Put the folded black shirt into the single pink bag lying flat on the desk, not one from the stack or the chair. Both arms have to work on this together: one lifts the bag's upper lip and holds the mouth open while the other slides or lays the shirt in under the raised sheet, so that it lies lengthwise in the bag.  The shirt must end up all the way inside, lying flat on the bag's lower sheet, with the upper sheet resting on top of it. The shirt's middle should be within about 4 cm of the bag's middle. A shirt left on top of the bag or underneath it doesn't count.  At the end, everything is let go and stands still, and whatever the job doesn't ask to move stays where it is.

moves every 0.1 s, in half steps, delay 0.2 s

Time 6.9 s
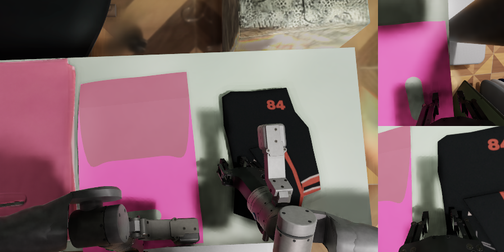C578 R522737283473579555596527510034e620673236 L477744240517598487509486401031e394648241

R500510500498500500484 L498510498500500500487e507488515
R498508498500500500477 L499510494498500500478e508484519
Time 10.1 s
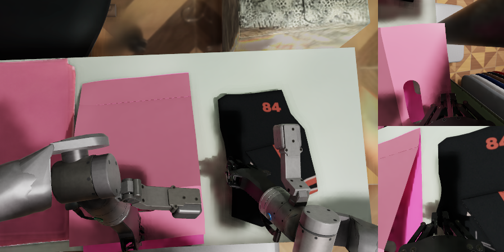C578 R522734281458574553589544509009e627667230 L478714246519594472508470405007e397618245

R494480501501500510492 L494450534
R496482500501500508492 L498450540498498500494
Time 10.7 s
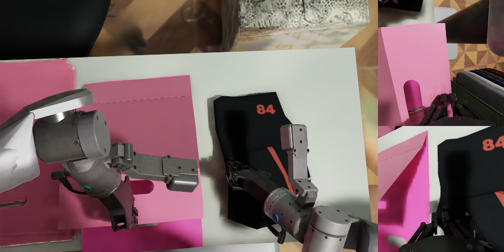C578 R521731280451570552585552509009e629664228 L477697253520591464508461408007e399608244

R494482501501500510492 L495448552494498501494
R494484499501500510492 L495456550496498500494
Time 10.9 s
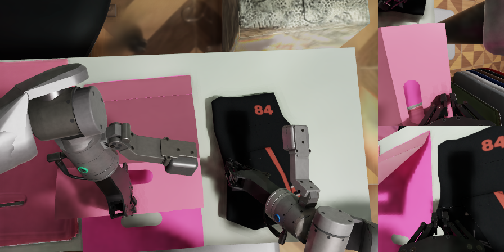C578 R520730280449569552583555509009e630664227 L476693257520590461507459409007e401605244

R494484499501500510492 L495466544496498500494
R494486499501500508492 L496472536e525470507
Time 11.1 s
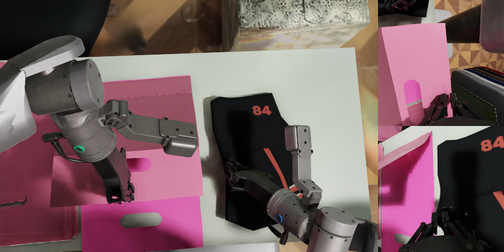C578 R520729280446567552581558508009e631663226 L476686262520589459507457410007e404601245

R494486501501500506492 L495478530498498502494e524472504
R496488502 L496486520
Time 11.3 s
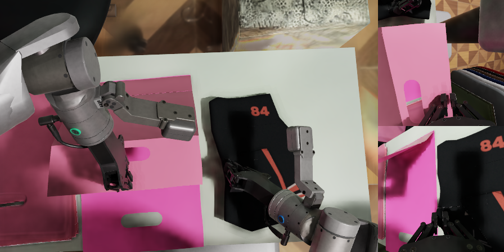C578 R520729279445566551580560508009e631662226 L476684265521588458507456411007e405599246

R496486502501500506492 L496490518498500500494
R494486501501500506492 L496490516
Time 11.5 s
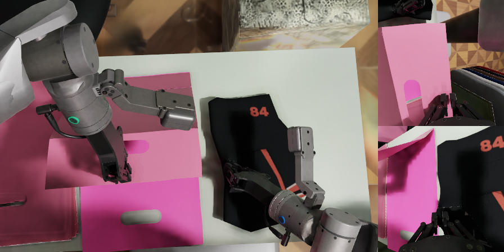C578 R519728279444565551579561508009e631662225 L475682268520588457508455411007e408597246

R494488501501500506492 L498490518
R494486501501500506492 L499492514498498502494
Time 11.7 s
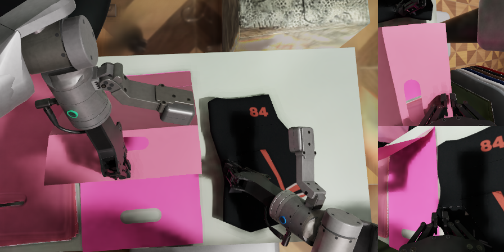C578 R519728279443565551578562508009e631662225 L475681269521587456507454412007e408596247

R498488504 L497492514
R496488504502500504492 L496492516
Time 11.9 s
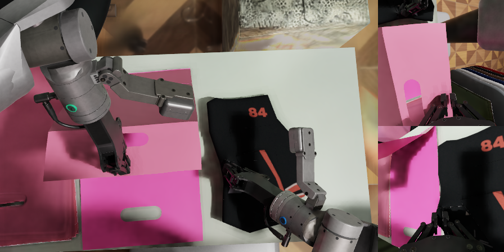C578 R519728279442564551577564508009e632661225 L475679270521587455507453412007e409595247

R494488501501500506492 L499492514498500500494
R496490502 L497496508
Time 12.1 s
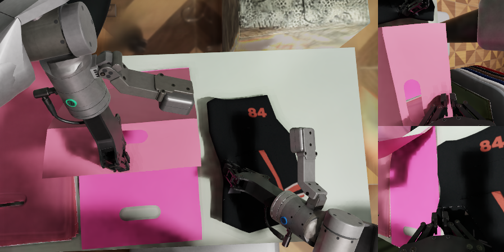C578 R519727279442563551576564508009e632661225 L475679271521587455507453412007e411594248

R500492504 L495500506
R500492504
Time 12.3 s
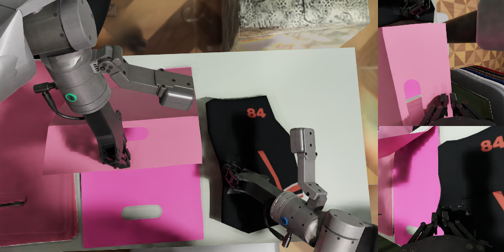C578 R518727278441562551575565508009e632661224 L475678272520587454507452412007e413592248

R498492504
R498492504
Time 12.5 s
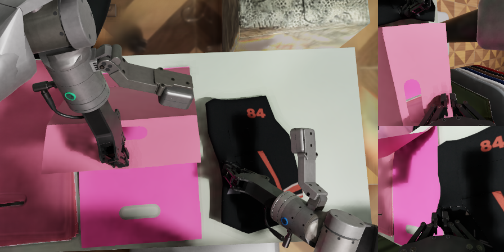C578 R519727279441562551575565508009e632661224 L475678272520587454507452412007e413591248

R498494502
R498496502
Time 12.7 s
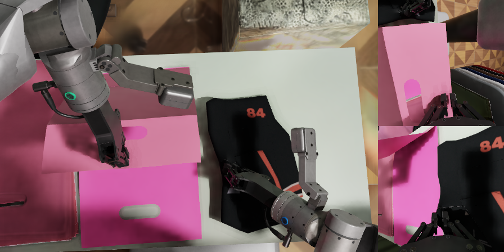C578 R518727279441562551575565508009e632661224 L475678272520587454507452412007e413591248

hold
hold
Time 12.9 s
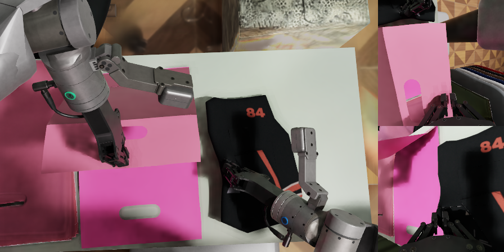C578 R518726279441562551575566508009e632661224 L475678273520587454507452412007e413591248

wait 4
R474486497499500506492
R446470496499500514492
R446470494499498514492
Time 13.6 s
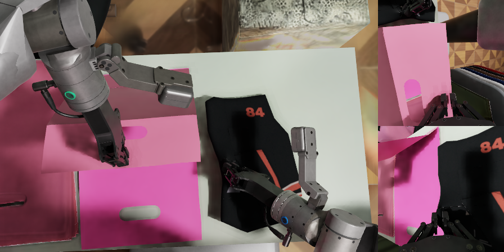C578 R517725279440561551574566508009e631662225 L475678273520587454507452413007e413591248

R446474494499498514492
R438476494498500518492
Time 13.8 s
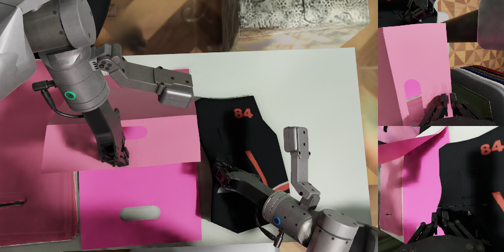C578 R511722278436558551570571508009e629665226 L475678273520587454507452413007e413591248

R448480495498500516492
R449484491496500518492
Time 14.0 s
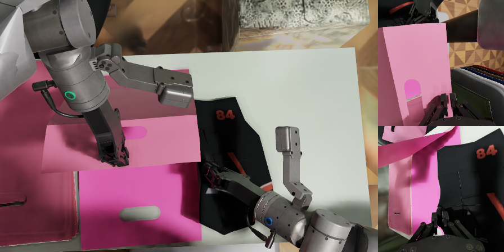C578 R506720278434555551567574508009e628667227 L475678273520587454507452413007e413591248

R439482490496500524492
R445486488498500522492e471540491
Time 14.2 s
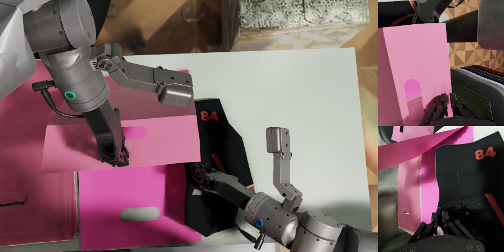C578 R500717277430550550561579507009e624671229 L475678273520587454508452413007e413591248

R445494490498500522492e467544487
R437498489496500524492
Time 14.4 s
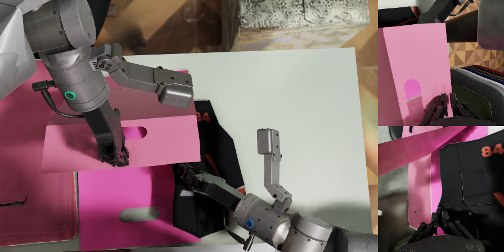C578 R495715277426545550555583507009e622674229 L475678273520587454508452413007e413591248

R447500490496500520492
R445504492497500514492
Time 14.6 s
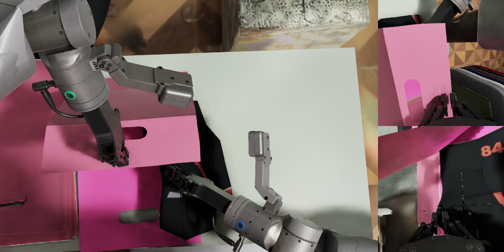C578 R487714276422538549546588506009e618679228 L475678273520587454508452413007e413591248

R434508493497500512492
R445504492499500510492
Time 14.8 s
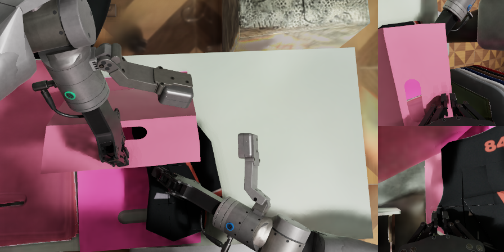C578 R483714275420535549542590505009e615682228 L475678273520587454508452413007e413591248

R450520499
R443536506
